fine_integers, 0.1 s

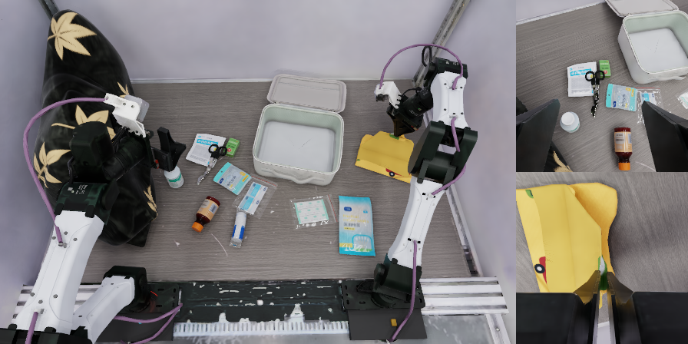R 463 -422 79, 13 40 -91, 91 -41 -5, 9. L 300 213 288, 83 -47 -30, -46 -88 11, 90. Camera -170 -2 949, 50 0 -87, -1 -100 -1
46313,-42246,7875,-23877,-15182,-4718,864,30013,21319,28803,22269,-4480,15854,8980

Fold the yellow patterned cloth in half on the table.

47281,-43032,7619,-24039,-15446,-5139,0,30015,21316,28819,22263,-4483,15859,8980
